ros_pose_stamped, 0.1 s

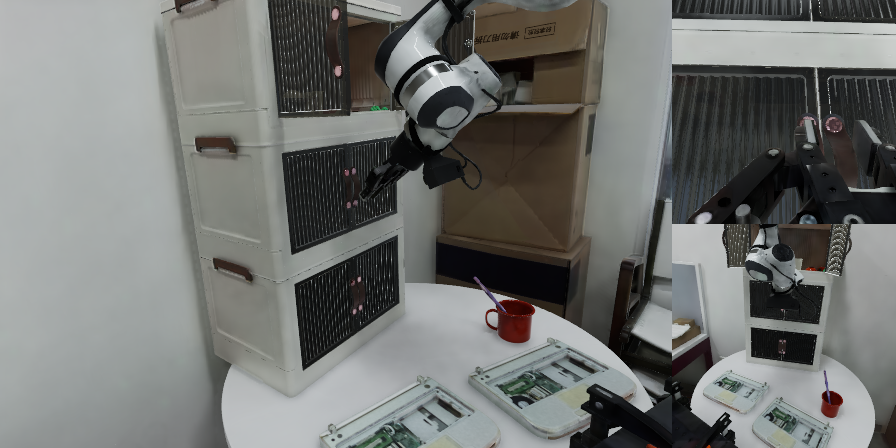R 727 -23 408, 69 25 -68, -33 94 2, 31. Camera 18 501 580, 82 -50 -26, -53 -84 -6
pose: {position: {x: 0.7268, y: -0.0227, z: 0.4075}, orientation: {x: -0.151, y: 0.904, z: 0.074, w: 0.392}}
gripper: {position: 0.0314}

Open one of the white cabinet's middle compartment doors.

pose: {position: {x: 0.7299, y: -0.0332, z: 0.4118}, orientation: {x: -0.139, y: 0.907, z: 0.059, w: 0.392}}
gripper: {position: 0.0309}
